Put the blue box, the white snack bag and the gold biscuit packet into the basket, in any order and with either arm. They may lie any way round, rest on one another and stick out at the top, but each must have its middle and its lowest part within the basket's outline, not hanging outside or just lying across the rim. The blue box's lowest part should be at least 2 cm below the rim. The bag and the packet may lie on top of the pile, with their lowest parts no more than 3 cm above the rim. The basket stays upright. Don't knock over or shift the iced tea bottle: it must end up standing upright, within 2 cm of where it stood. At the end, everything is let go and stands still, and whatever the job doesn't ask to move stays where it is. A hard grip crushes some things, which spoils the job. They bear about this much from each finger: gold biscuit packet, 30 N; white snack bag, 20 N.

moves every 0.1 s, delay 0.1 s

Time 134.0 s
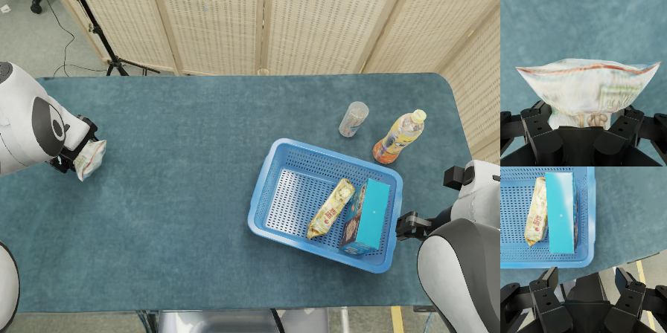C568 R582650273500600500594500466068e557553160 L398692335501600500461500408074e428562244

L562487490499480501500
L561488491500480500500
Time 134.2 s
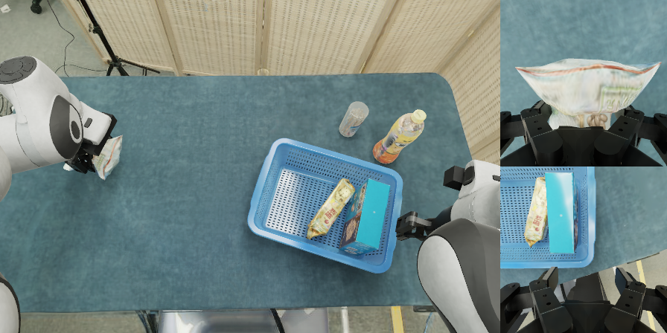C568 R582650273500600500594500466068e557553160 L411688333500600499475499403074e432559239

L561487491501480500500
L562488491500480500500
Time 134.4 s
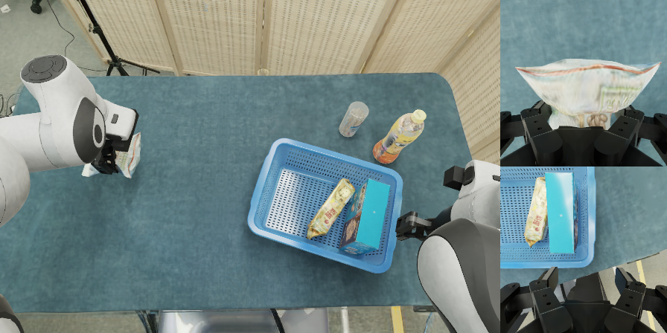C568 R582650273500600500594500466068e557553160 L421686332500600499487499401074e435557236

L563491492500480501500
L562492492500480501500
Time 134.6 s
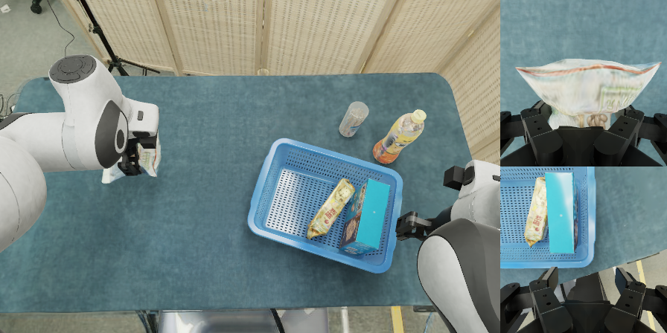C568 R582650273500600500594500466068e557553160 L438683330500600500506500400074e438555231

L562492491500480500500
L562491491500480500500
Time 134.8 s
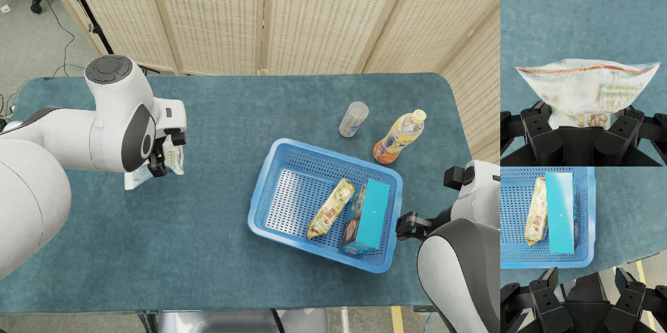C568 R582650273500600500594500466068e557553160 L448682329500600500517500402074e440555230

L562492493500480500500
L564493493500480501500
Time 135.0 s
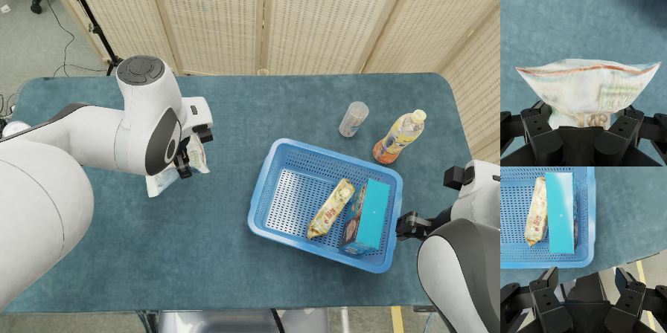C568 R582650273500600500594500466068e557553160 L465680326500600500536500407074e443554228

L563495493500480500500
L563496494500480500500
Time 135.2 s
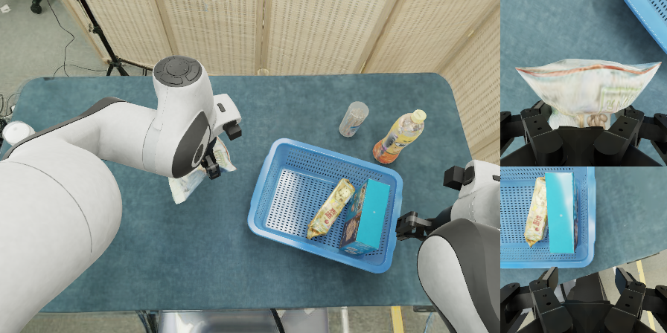C568 R582650273500600500594500466068e557553160 L475678325500600500547500412074e445554228

L563497494500480500500
L564498494499480500500
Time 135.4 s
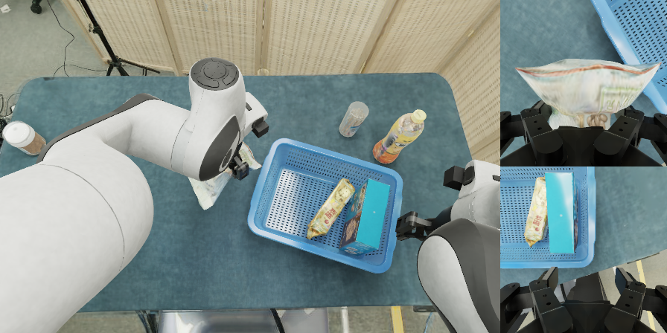C568 R582650273500600500594500466068e557553160 L492677323500600500563500422074e450556229

L564499494499480500500
L563500494500480500500
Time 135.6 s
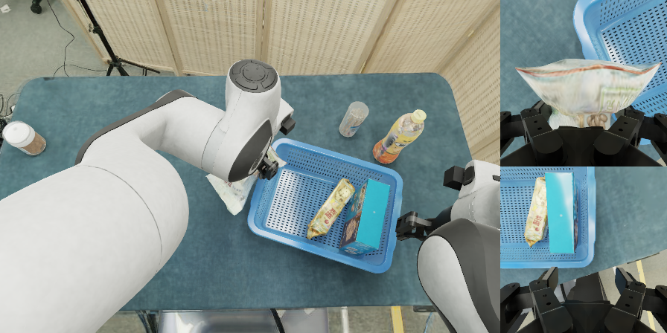C568 R582650273500600500594500466068e557553160 L506676321500600500574500433074e454557230

L556502494500483500500
L550504495500485501500
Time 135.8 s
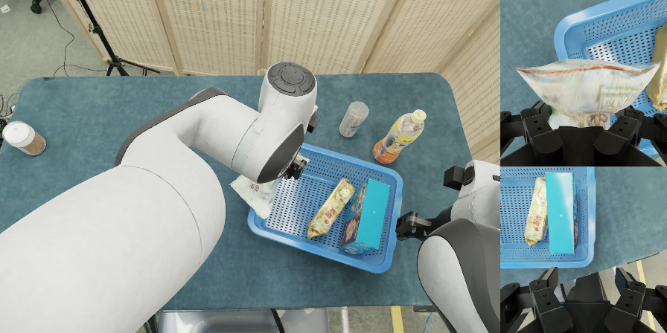C568 R582650273500600500594500466068e557553160 L519676320500600500583500444074e459560232

L537506498500487501500
L531507499500490500500
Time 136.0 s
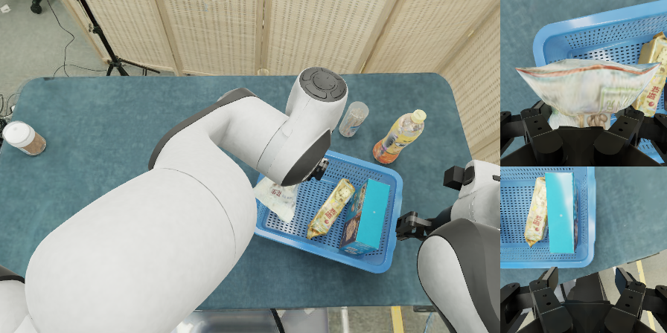C568 R582650273500600500594500466068e557553160 L529677319500600500589500454074e464562233

L519517498499493500500
L512527499499495500500
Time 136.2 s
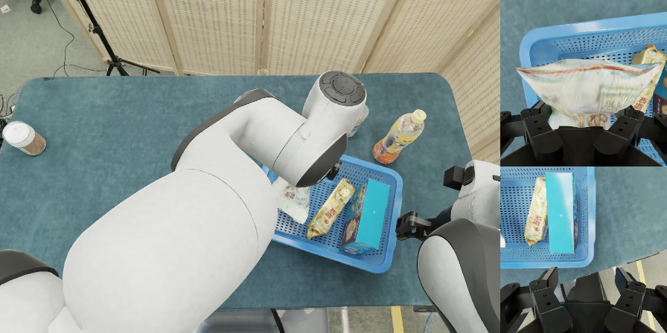C568 R582650273500600500594500466068e557553160 L534679318499600500591501459074e467564235

L506540501
L504544502
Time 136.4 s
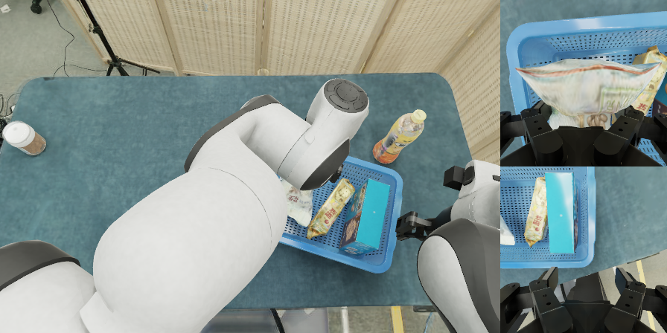C568 R582650273500600500594500466068e557553160 L536686318498600499593501462074e470567237

L501541501
L501536500
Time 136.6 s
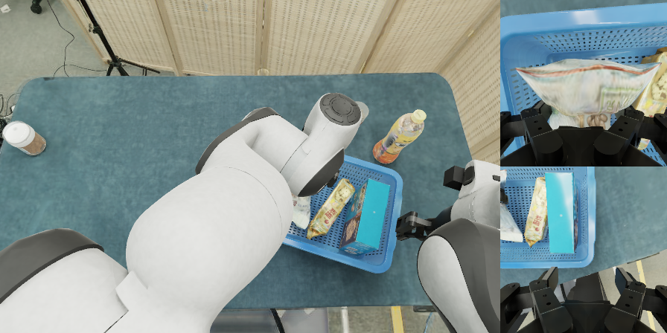C568 R582650273500600500594500466068e557553160 L536695318498600499593501463074e473571240

L502528500
L502525500
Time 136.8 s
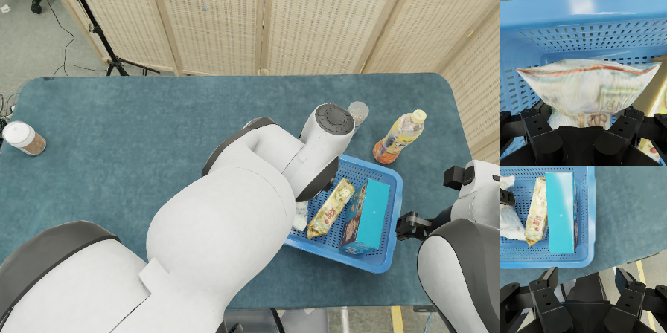C568 R582650273500600500594500466068e557553160 L536701318498600500593501463074e474573241

L502520501
L501517501
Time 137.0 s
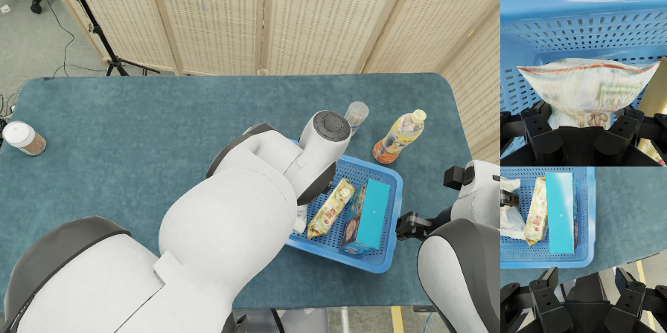C568 R582650273500600500594500466068e557553160 L536707318499600500593501463074e476576243

L501509501
L502503501
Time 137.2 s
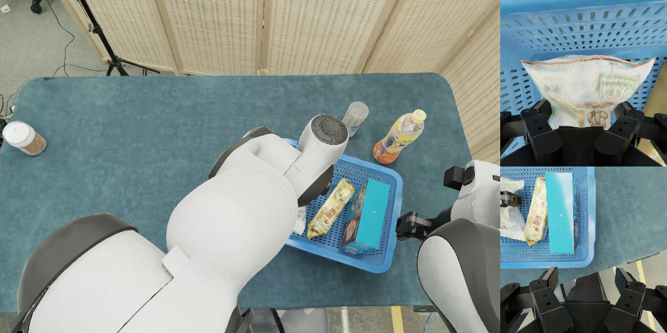C568 R582650273500600500594500466068e557553160 L536709318499600500593501463074e477577244

L502499501
hold
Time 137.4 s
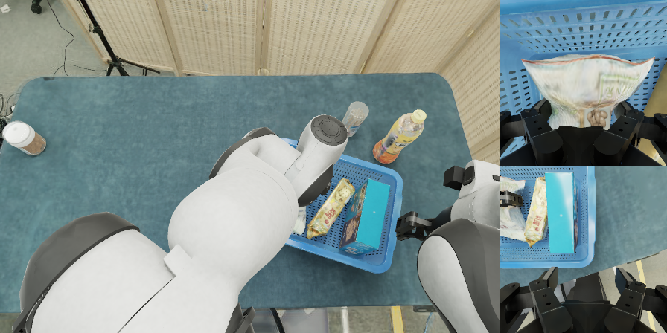C568 R582650273500600500594500466068e557553160 L536710318499600500593501463074e477578244

hold
hold
L500501499500500499511
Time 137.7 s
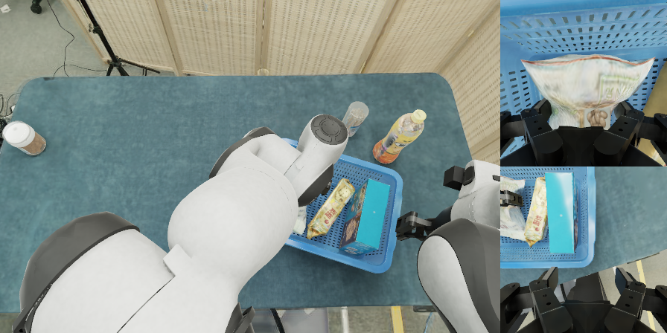C568 R582650273500600500594500466068e557553160 L536710318499600500593501463074e477578245

L500502499500500499511
L500502500500500499508
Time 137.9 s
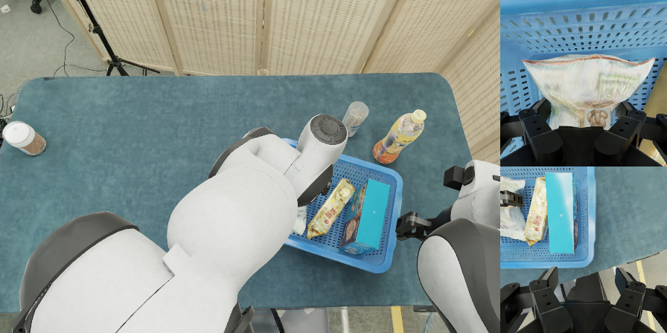C568 R582650273500600500594500466068e557553160 L536710318499600499593500463077e477578245

hold
L501481500
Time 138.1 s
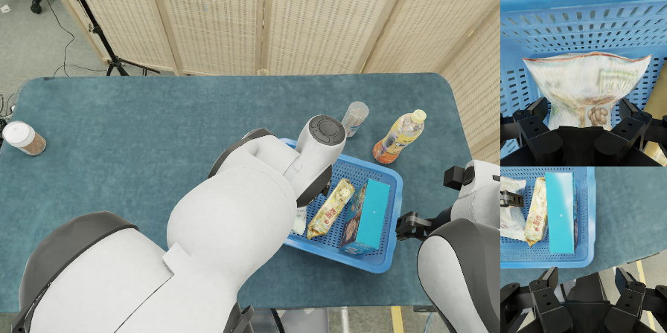C568 R582650273500600500594500466068e557553160 L536710318500600499593500463085e477578245

L501461500
L499438499
